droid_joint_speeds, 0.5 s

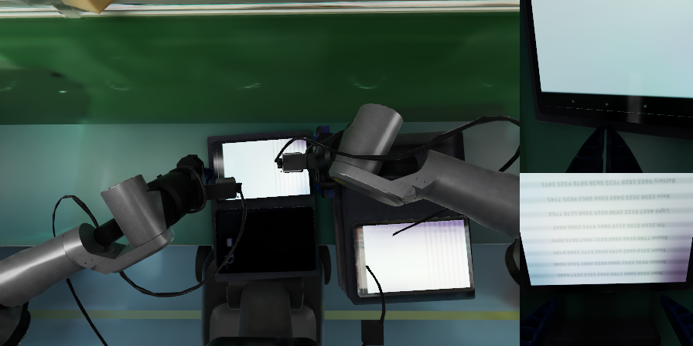R joints -63 -47 77 -92 112 -66 58, 349 -144 41, 0 7 -100, 100 6 0, 99. L joints -29 52 -55 -115 -146 -64 -66, 328 135 42, 28 -22 -93, -96 -7 -27, 3. Camera 300 -1 734, 4 1 -100, -1 -100 -1

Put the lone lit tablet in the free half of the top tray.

[0.02, 0.05, 0.00, 0.04, 0.02, 0.04, -0.01, 0.03, 0.00, -0.06, -0.02, 0.06, -0.03, 0.03, 0.01, 0.97]
